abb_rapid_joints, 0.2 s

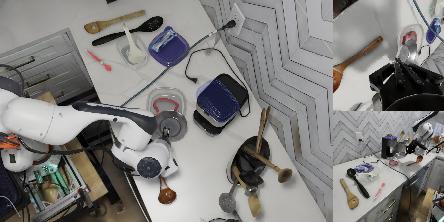R joints -22 -2 -20 -125 35 123 -14, 473 -289 118, 37 31 -88, 65 60 48, 3. Camera 322 -525 1366, 16 25 -95, 84 -54 0
MoveAbsJ [-21.6,-2.2,-20.2,-124.6,34.6,122.9,-14.1], vmax, fine, tool0;
g_MoveTo 3.0;

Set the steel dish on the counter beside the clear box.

MoveAbsJ [-23.5,2.9,-22.2,-119.2,39.8,120.7,-15.0], vmax, fine, tool0;
g_MoveTo 0.0;
